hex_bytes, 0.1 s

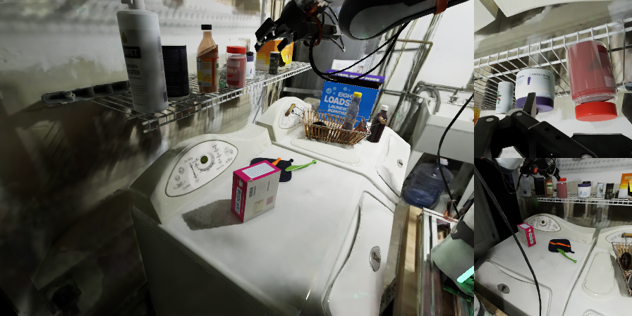R 97 68 774, -40 70 59, -83 0 -56, 84. Camera 499, 3 51 86, 100 -6 0

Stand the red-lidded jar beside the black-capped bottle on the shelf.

80080080080080080000F
